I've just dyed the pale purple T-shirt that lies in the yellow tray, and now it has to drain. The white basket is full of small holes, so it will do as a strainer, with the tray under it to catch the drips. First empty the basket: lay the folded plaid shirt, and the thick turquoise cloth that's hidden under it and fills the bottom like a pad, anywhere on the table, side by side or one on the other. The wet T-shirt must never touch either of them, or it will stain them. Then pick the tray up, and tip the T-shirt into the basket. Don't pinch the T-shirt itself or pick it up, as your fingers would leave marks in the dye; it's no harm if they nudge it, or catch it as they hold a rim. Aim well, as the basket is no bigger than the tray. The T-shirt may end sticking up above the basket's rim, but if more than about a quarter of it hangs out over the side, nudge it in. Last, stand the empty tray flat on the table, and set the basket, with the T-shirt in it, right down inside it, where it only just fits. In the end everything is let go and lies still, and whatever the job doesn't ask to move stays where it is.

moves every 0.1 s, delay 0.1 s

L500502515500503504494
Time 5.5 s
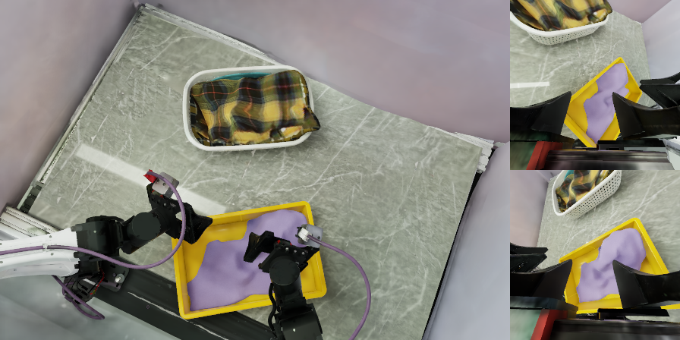C574 R507767290491550586587546482087 L465768306566548558575454453086

L501505529500505507494
L501506542500508510500
L506498530501509507500
L511488527502513505495
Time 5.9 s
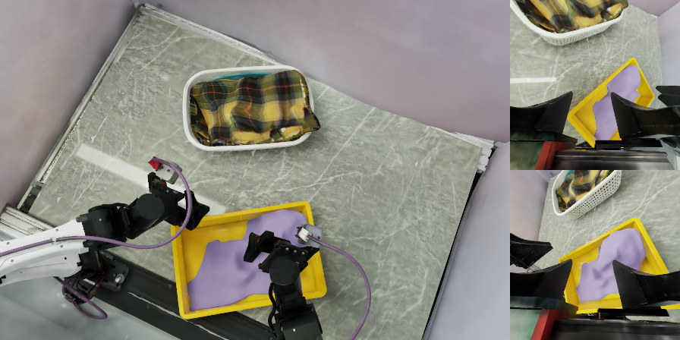C574 R507767290491550586587546482087 L462774316560556557580460455081

L512486529502515505495
L511489539502515507500
L508492532502512506500
L508494529502514506493
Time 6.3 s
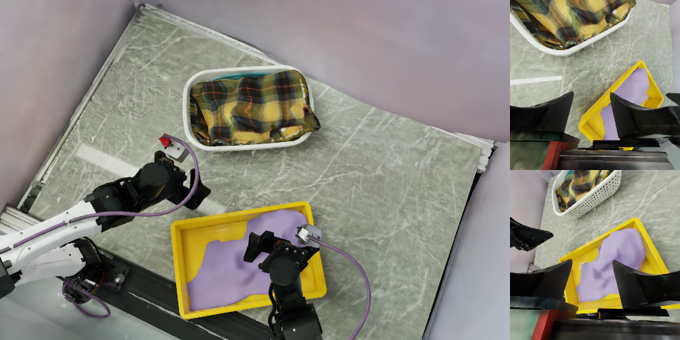C574 R507767290491550586587546482087 L463774327559562552580466450077

L508493530502515507493
L508492540502514508495
L506492534502511506500
L506494531502512506494
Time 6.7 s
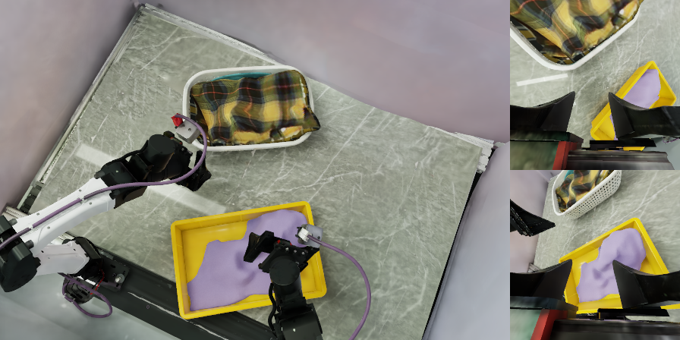C574 R507767290491550586587546482087 L464775338557568546578473443070

L505495532502513507494
L505495542502513509500
L504495534502511507500
L503497532501511507494
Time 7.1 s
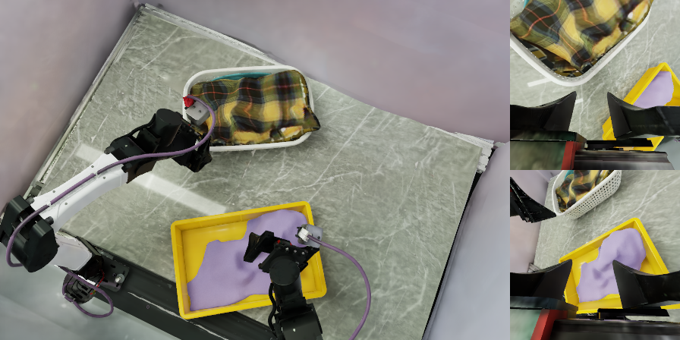C574 R507767290491550586587546482087 L465777349555573541575480437065

L502498532501512508494
L503497542501513509500
L502497534501510507500
L500499531500511508494
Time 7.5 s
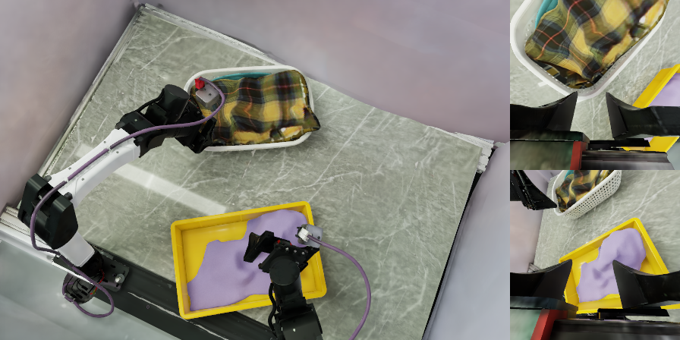C574 R507767290491550586587546482087 L466778361551578537571486431059

L500499530499511509494
L501498538500512509500
L499500532500510508500
L496502524499509508494
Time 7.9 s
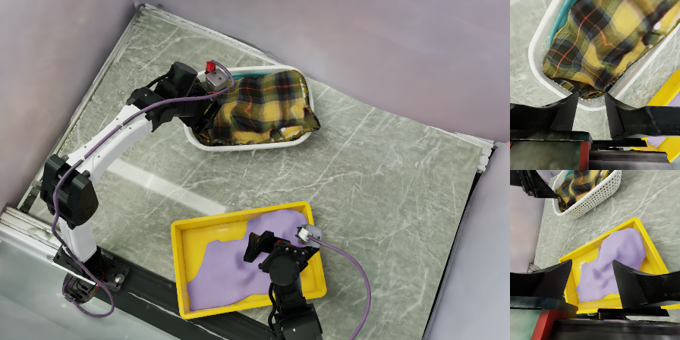C574 R507767290491550586587546482087 L467779373547582534566493425054

L497500518498508507494
L499497519499508506500
L497498517499506505500
L495499513499505505500
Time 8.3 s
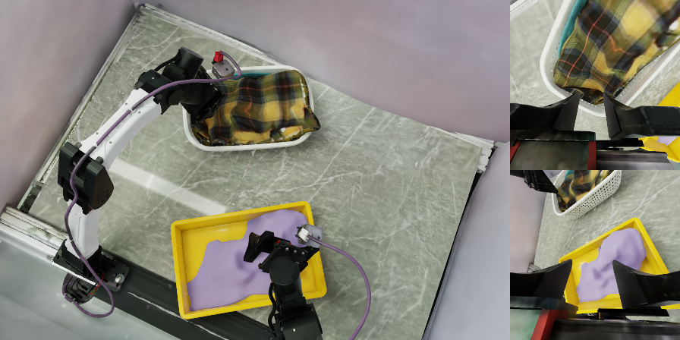C574 R507767290491550586587546482087 L467780380543585530562497421048

L495499510499504504500
L497497510499504503500
L497497510499503503500
L496497511500503502500
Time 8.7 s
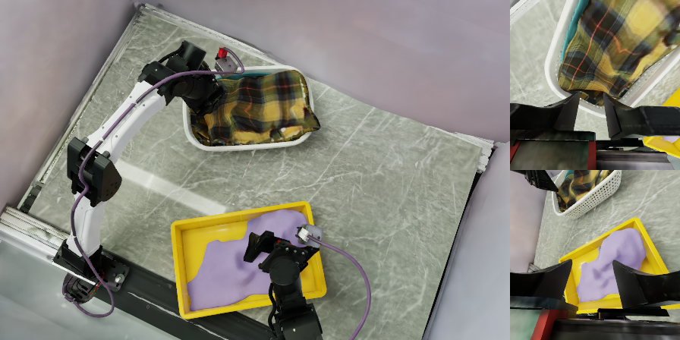C574 R507767290491550586587546482087 L467781383541587528559498419048

L495498510500503503500
L495498507500502502500
L497497505
L496497503
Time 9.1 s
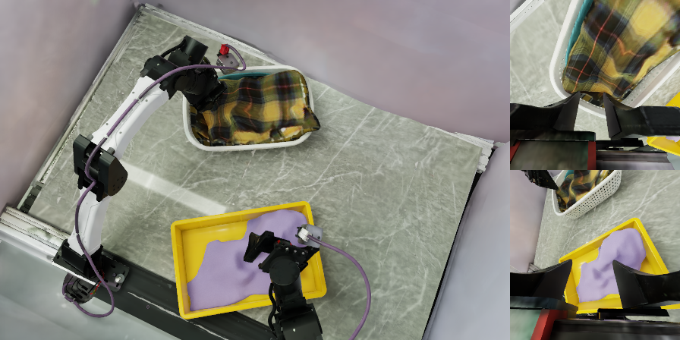C574 R507767290491550586587546482087 L467781386539588527557499418048

L497496503
L497496503
L497496504
L498496504
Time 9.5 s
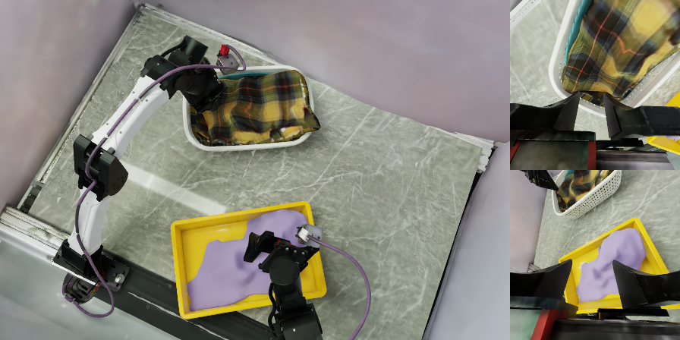C574 R507767290491550586587546482087 L466781386539588526557499418048

L499497503
hold
hold
hold
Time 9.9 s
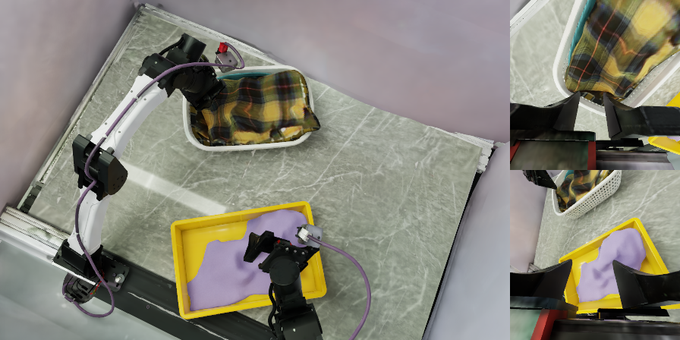C574 R507767290491550586587546482087 L466780387539588527557500418048

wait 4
L499514500498499502500
L497527500497498504500
L497534500497498504500
L498537500498498503500
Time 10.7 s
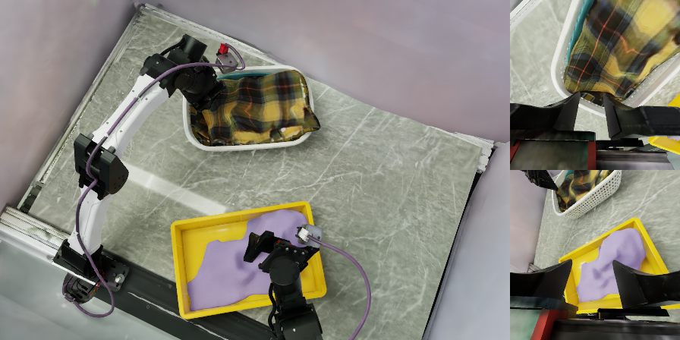C574 R507767290491550586587546482087 L465783386538589526557499418048

L499534501
L501529503
L502519504502499499460
L502512503502499499460
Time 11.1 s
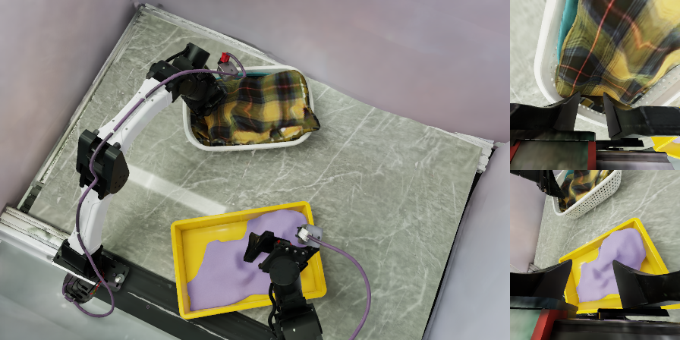C574 R507767290491550586587546482087 L464793386535591524558499418042

L503508500500500499464
L502508497500500500490
L502507497499500500491
L501507497499500500492
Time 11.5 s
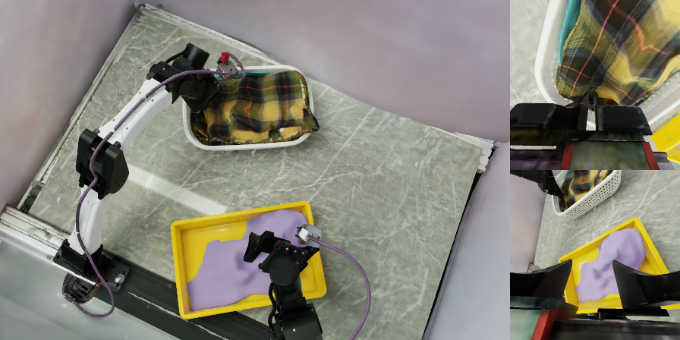C574 R507767290491550586587546482087 L464794387535590525558500419009

L500506498499500500492
L500505498
L500492497499500500492
L500479497500500499492
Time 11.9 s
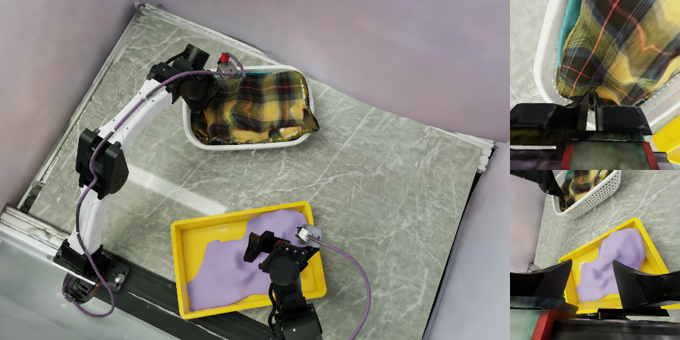C574 R507767290491550586587546482087 L464794387535590526558500419009

L500467498
L500456498
L500460498
L500474497
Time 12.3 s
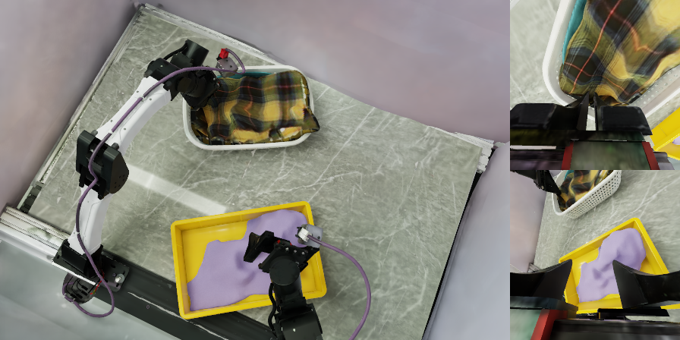C574 R507767290491550586587546482087 L465787388536589527558501419009

L498490495
L498493495
L499492498
L501491499
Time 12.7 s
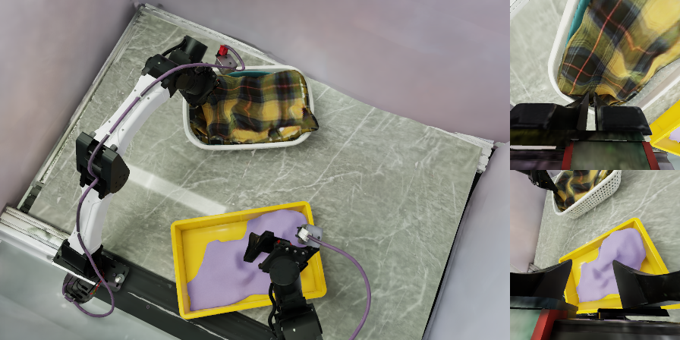C574 R507767290491550586587546482087 L464785387535590526558500419009

L502492500
L502495500
L501498500
L501498500
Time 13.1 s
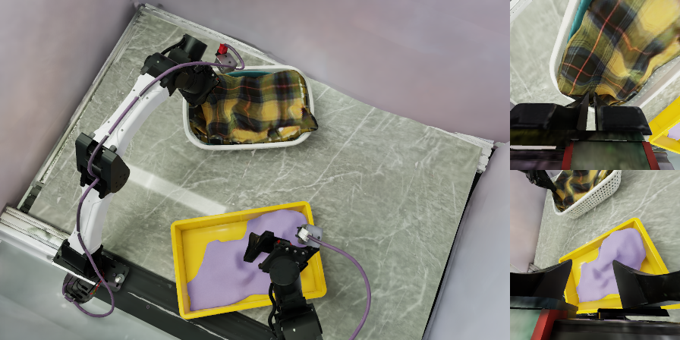C574 R507767290491550586587546482087 L464783387536590525558500419009

L501498500
L501498500
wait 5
L501498501
hold
L503475499502497491492
L506451498503495483492
L508429496504494476492
L508410497506492472492
